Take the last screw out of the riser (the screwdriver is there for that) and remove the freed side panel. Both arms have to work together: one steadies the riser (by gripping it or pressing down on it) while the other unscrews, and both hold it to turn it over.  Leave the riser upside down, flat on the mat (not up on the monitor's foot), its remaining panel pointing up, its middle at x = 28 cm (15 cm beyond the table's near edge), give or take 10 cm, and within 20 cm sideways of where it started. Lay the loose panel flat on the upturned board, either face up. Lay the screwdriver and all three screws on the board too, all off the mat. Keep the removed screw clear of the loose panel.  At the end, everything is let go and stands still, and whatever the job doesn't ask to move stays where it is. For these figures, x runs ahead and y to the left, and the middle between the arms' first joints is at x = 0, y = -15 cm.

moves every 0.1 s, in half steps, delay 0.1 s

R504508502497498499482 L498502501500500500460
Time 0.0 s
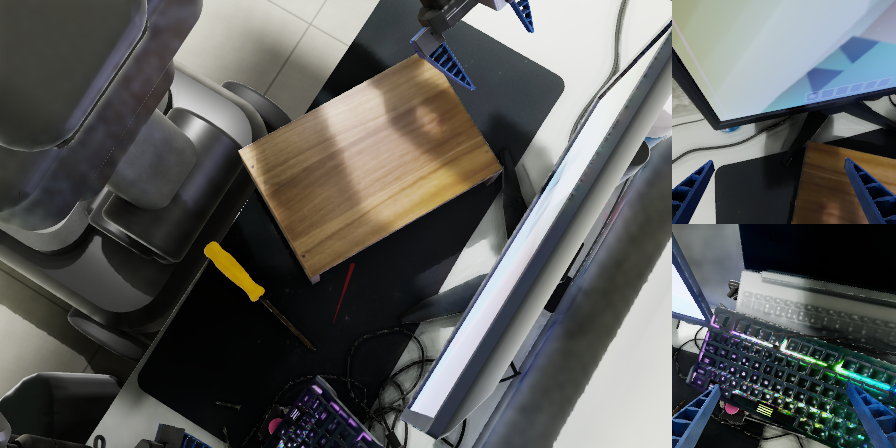C579 R470744214578559480476499403101e371729268 L552744348559556442430500429101e456726416

R507516503496496500482 L499506503498500501460
R519550512483486504490e494498513 L495518508498504504463
R532576517470476505500e494498520 L490528514499506506482
R535596537460470509500 L486544526498506508493
R536598546452468509500 L480554532498508511500
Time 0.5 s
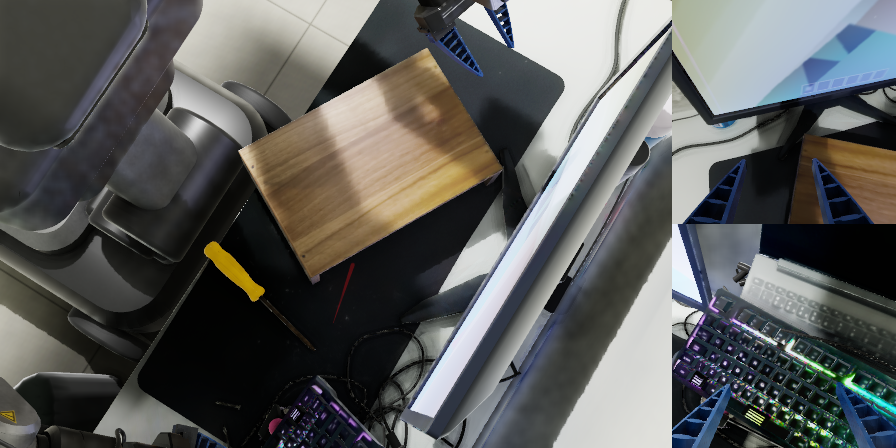C579 R476757217580556479493473404084e370729272 L549749350554557438426497433050e454724417

R530594562451470505500 L475564542499510510500
R523586570452472499500e473484536 L471564544500512507500
R509578582465482496500e469478534 L468564546500512504500
R499572588474488493500 L467562545499514503500
R490562596490498485500 L464560544498512501500
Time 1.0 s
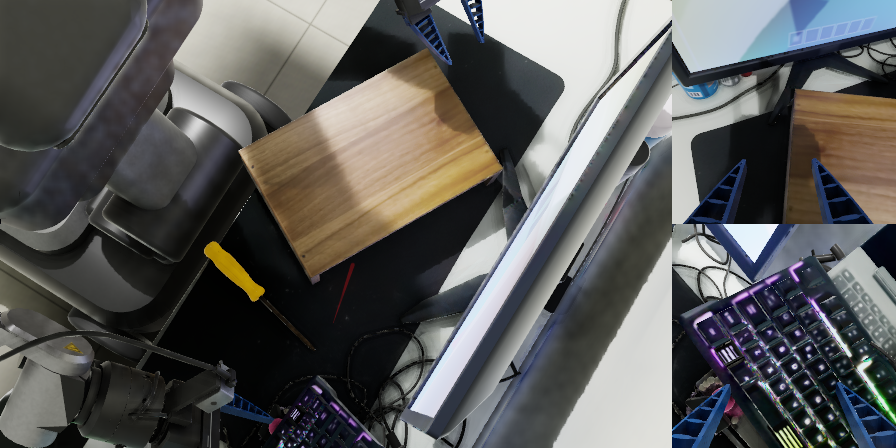C579 R482775233586544474509436423084e365727281 L542765360543559431418493443050e448721419

R482558602504506481500 L462558545499510498500
R473552610522510479500 L460556542498508497500
R466548614533512477500 L459556540497508495500
R459542618542512476500 L459556536494506494500
R456540625547508477500 L459556533491502494500
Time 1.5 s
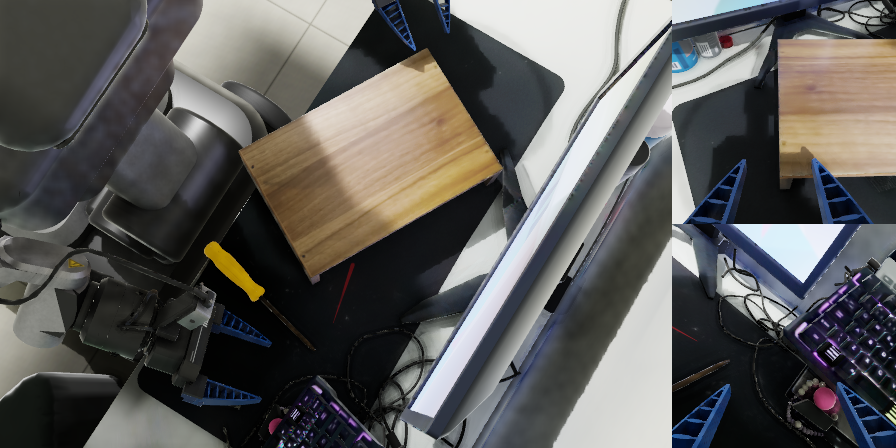C579 R474787263591528471484458410084e361723283 L530781371539554425412498452050e443722415

R452532623546502480500 L464556525490498492500
R451528621546498483500 L469554518490494492500
R453524608541496486500 L476542511491494494500
R455520597536494489500 L483532506492494495500
R470512561523494495500 L492518503496496498500e499498503
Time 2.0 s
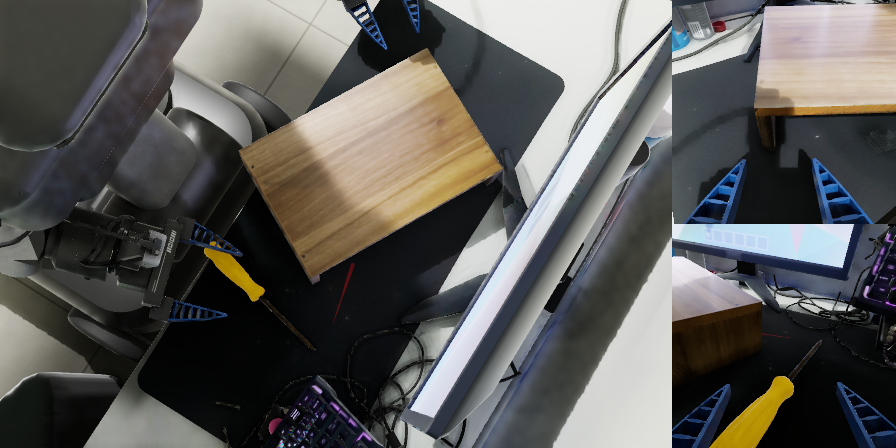C579 R464792288595523480481495402084e361723282 L524792375544546423413500450050e440725411

R485506533509496499500 L496510500e500492512
R495500510 L496504500
R499502506
hold
hold
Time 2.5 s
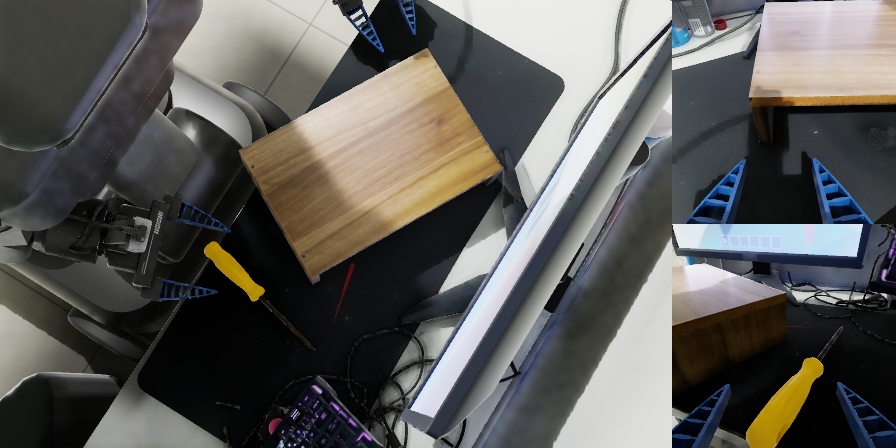C579 R462793292596524483482499402084e362723281 L523793374545546423414500449050e440725411

hold
R501500502 L505500497
R504500502502498499500 L508502495
R512502504502496499500 L526504481
R519506507500494500500 L541506472499502498500
R519512507501494502500 L545510462
R518516505503494501500 L541516460
